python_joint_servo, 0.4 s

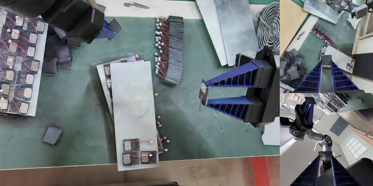R joints 0 -25 6 -101 -116 83 -38, 219 -23 225, 0 100 0, -82 0 -57, 28. L joints -34 55 -28 -98 98 74 117, 336 111 152, -7 -70 -71, -80 -39 45, 22. Camera 154 199 727, 13 -23 -97, -4 -97 22
right.servo_j([0.005, -0.431, 0.105, -1.766, -2.027, 1.453, -0.670])
right.gripper.move(0.028)
left.servo_j([-0.596, 0.962, -0.483, -1.702, 1.715, 1.292, 2.036])
left.gripper.move(0.022)

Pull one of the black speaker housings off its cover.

right.gripper.move(0.022)
left.servo_j([-0.838, 0.897, -0.730, -1.612, 1.312, 1.365, 1.955])
left.gripper.move(0.016)
